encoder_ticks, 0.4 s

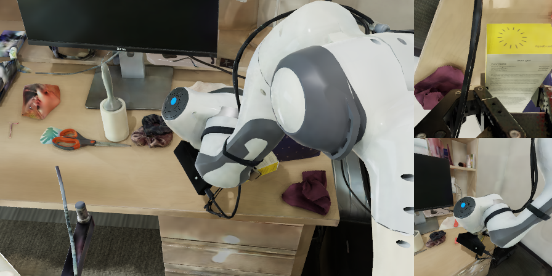R joints 5 33 10 -114 -62 134 137, 603 56 73, 20 -52 -83, 95 31 4, 49. Camera -137 266 936, 70 -10 -71, -14 -99 0
2105,2428,2162,751,1346,3570,3603,49

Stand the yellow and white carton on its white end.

2103,2402,2167,730,1365,3546,3576,49
